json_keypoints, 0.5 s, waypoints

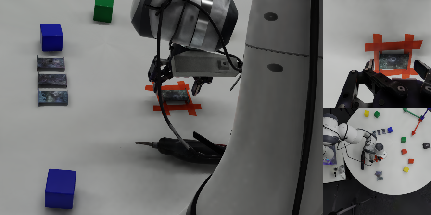R 562 -103 12, 0 0 -100, 1 100 0, 84. Camera -121 205 701, 65 -27 -71, -19 -96 20
{"arm": {"points": [562.3, -102.6, 132.2, 561.4, -154.8, 12.2, 562.8, -50.7, 12.1]}}

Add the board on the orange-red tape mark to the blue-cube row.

{"arm": {"points": [560.9, -102.8, 127.3, 560.6, -135.2, 7.4, 560.8, -71.0, 7.3]}}
